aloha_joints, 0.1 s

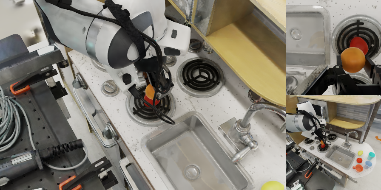R joints 2 41 -1 -122 -26 167 24, 561 20 107, 7 -10 -99, -5 99 -11, 41. Camera 320 -357 825, 25 45 -86, 88 -48 0
[0.043, 0.710, -0.026, -2.131, -0.454, 2.906, 0.411, 0.47]

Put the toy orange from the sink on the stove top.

[0.055, 0.686, 0.014, -2.160, -0.422, 2.866, 0.429, 0.01]
